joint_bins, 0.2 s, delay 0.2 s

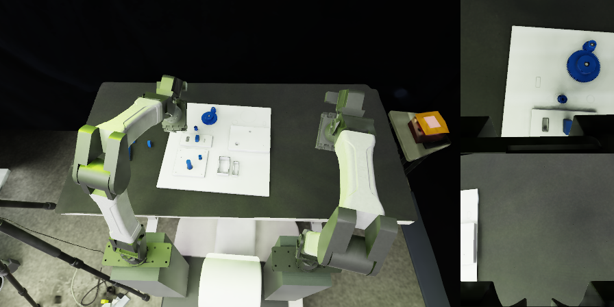R joints -11 73 65 -48 -1 -1, 290 -305 168, 56 -10 -83, -18 -98 0, 29. L joints -13 104 77 -33 -6 -13, 404 163 81, 51 -1 -86, 1 -100 2, 26. Camera -172 -42 878, 52 3 -85, 3 -100 -1

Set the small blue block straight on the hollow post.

128 128 128 128 128 128 99 143 123 120 130 132 139 90
